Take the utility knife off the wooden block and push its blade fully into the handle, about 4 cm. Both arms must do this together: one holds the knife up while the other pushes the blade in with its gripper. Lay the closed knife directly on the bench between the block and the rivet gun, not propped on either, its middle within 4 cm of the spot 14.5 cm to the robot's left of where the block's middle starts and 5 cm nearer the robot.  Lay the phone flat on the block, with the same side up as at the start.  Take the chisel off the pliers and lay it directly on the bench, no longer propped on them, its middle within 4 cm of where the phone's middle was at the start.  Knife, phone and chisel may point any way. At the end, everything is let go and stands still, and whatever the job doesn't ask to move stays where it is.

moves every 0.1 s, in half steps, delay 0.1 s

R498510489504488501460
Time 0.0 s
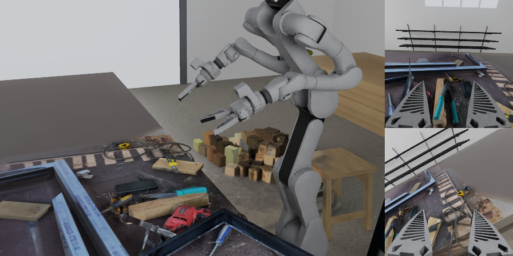C520 R484660780426562473498538593119e623623797 L514651653413537468465498594119e671613703

R496520477508478501460
R491534467512466502464
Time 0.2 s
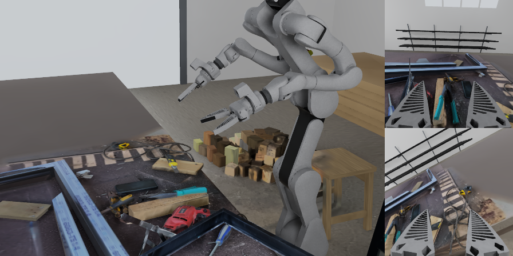C520 R485661778427562470494537593089e622623800 L514651653413537468465498594119e671613703

R488538457514458503490e445522633
R485542459518454504500e430516647
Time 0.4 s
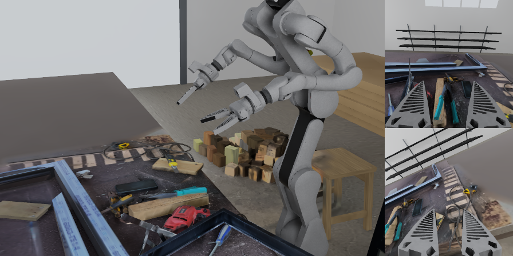C520 R484665774431563464482534592068e618626809 L514651653413537468465498594119e671613703

R483542460519452505500
R485540454518452504500
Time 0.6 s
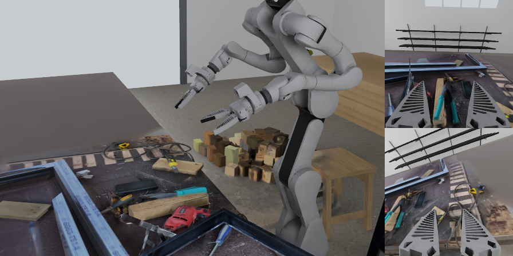C520 R483669770437565457467528590065e611627822 L514651653413537468465498594119e671613703

R485540452516454504500
R485540454516454504500e391486595
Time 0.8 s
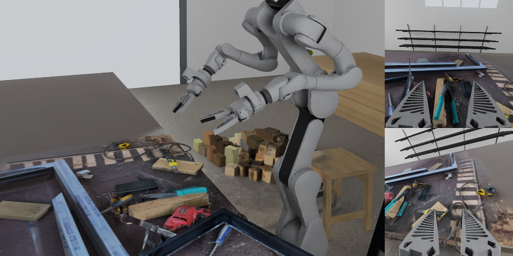C520 R482673765444567451452523585065e603628832 L514651653413537468465498594119e671613703

R483538453518454504500e383476589
R483538453518452504500
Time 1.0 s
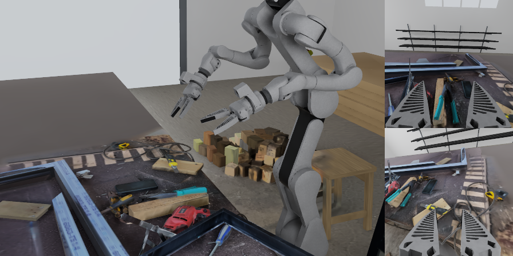C520 R482677761450568447443520579065e595627838 L514651653413537468465498594119e671613703

R483536453515452505500
R476536461517454506500
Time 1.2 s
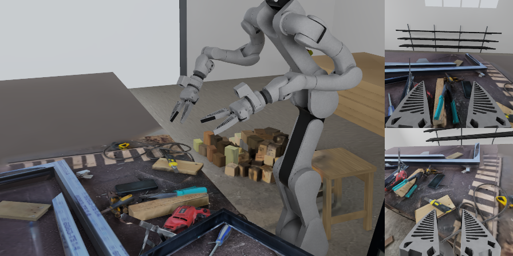C520 R481682754461572442427515567065e581624847 L514651653413537468465498594119e671613703

R474534459517454506500
R467530461516454508500
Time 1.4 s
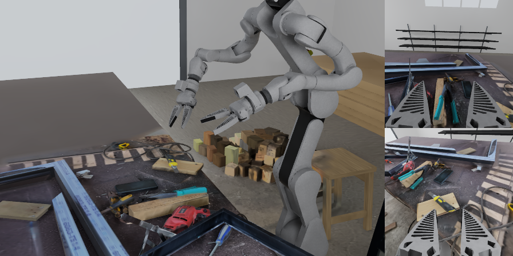C520 R482687750471575440417511554065e569621850 L514651653413537468465498594119e671613703

R463526461516456508500
R459524460514456509500
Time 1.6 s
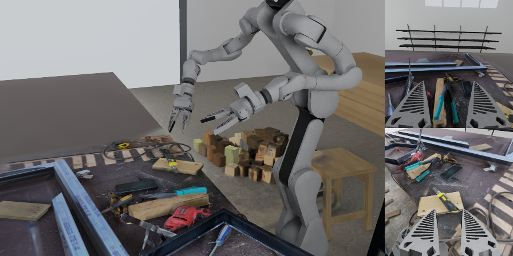C520 R482693745481578440409508540065e558619850 L514651653413537468465498594119e671613703

R454518458514456509500
R452516455514456509500
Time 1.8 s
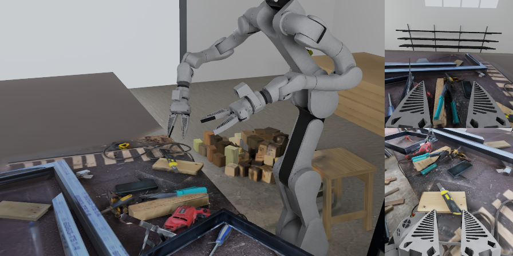C520 R482698742490581442403506525065e547617848 L514651653413537468465498594119e671613703

R451512448511456510500
R455512443510456508500
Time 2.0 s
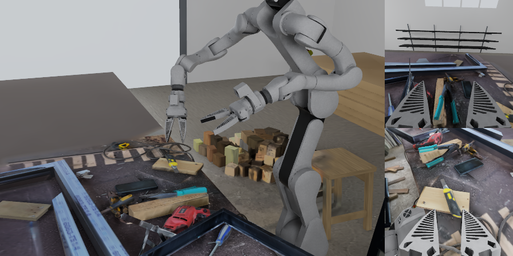C520 R480702738498584446401503509065e538617842 L514651653413537468465498594119e671613703

R460516441511456506500
R463506450508468507500
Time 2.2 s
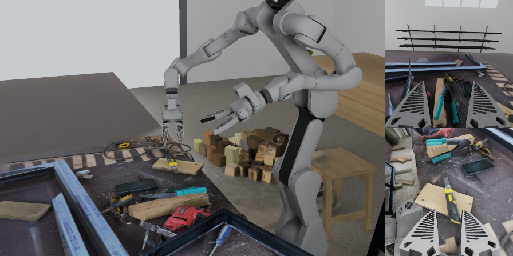C520 R478706734505587450400502494065e531618835 L514651653413537468465498594119e671613703

R472498460504478506500
R486498480501488503500
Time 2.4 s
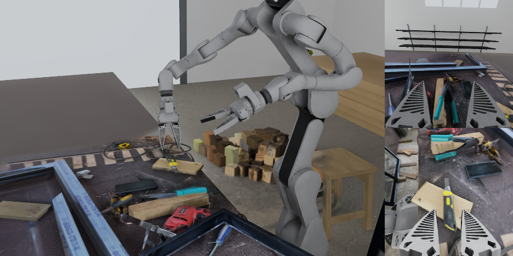C520 R475707730509588454401501483065e525618829 L514651653413537468465498594119e671613703

R491496490
R496498499
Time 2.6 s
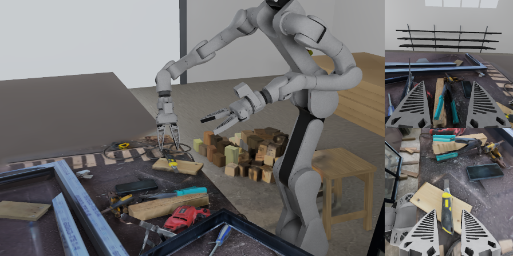C520 R474706728510588454402500480065e524618827 L514651653413537468465498594119e671613703

hold
hold
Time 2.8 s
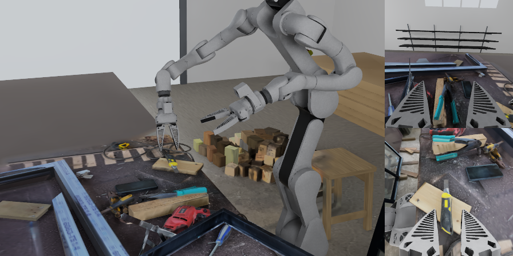C520 R474706728509588454402500480065e523618827 L514651653413537468465498594119e671613703

R506516496
R512530491
R516544485500498500500
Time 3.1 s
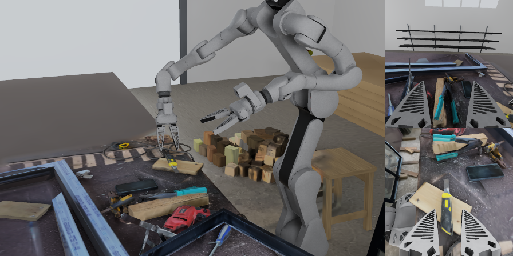C520 R474708727509588454402500480065e524618826 L514651653413537468465498594119e671613703

R520552480
R514544479
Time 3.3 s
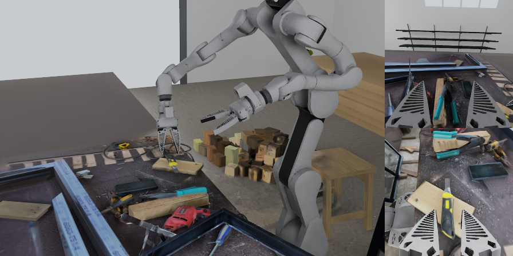C520 R476712726510588454402500479065e524620824 L514651653413537468465498594119e671613703

R509534482
R505528487
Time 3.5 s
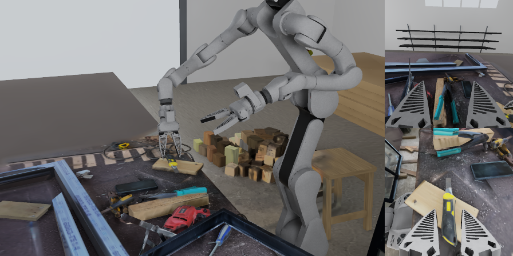C520 R477716724510588454402500479065e525621822 L514651653413537468465498594119e671613703

R506524489
R504514495
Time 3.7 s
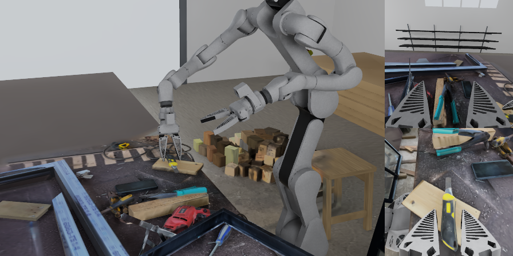C520 R477718723510588454402500479065e525622821 L514651653413537468465498594119e671613703

R503508499
R502506501
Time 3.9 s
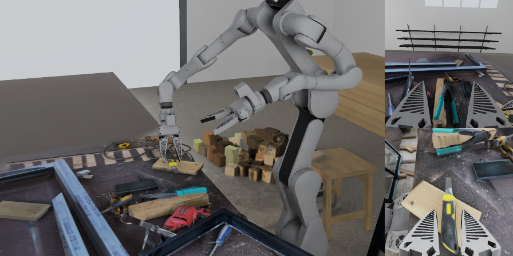C520 R477719722510588454402500479065e526623820 L514651653413537468465498594119e671613703

R502504501
R502504501
R501504503
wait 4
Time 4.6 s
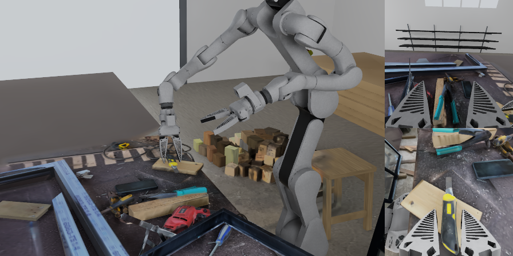C520 R477719722510588454402500479065e526623820 L514651653413537468465498594119e671613703

R500500500500498500460 L484524514504506495460
R500500500500498500460 L468550524509514493460
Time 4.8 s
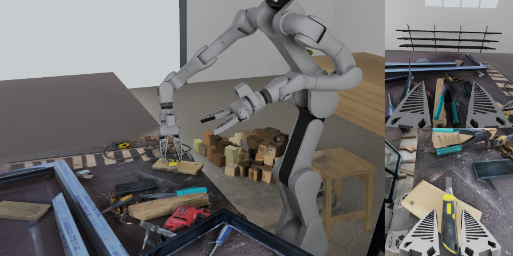C520 R478720722510588454402500479057e526623820 L514651653413538469466498594109e671614703

R500498500500500500460 L446578538515522488460
R498498499500500500462 L435592545516526485460
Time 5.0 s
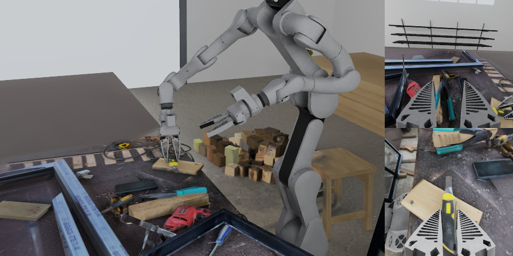C520 R478720722510588454402500478039e526623820 L510658657413542476471495596070e667618699

R498498499500500500462 L428596546516528485460
R498498499500500500462 L427594544517528487460
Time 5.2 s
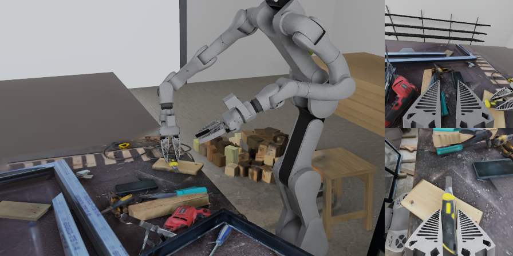C520 R478720722510588454402500478039e526623820 L504668662413549487480490597034e660624693

R501478498 L427596544518528485474
R501460498 L427596542516528485492
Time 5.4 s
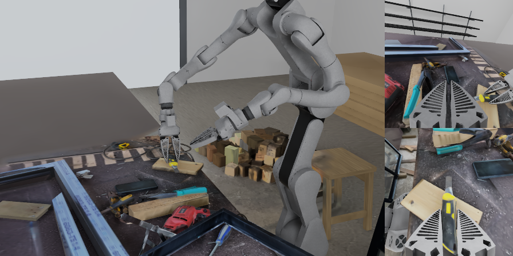C520 R478719722510588454402500478039e526622820 L498678667415553499489484598004e652629686

R497428497 L431592545516528486500
R496408494 L433588544513526488500
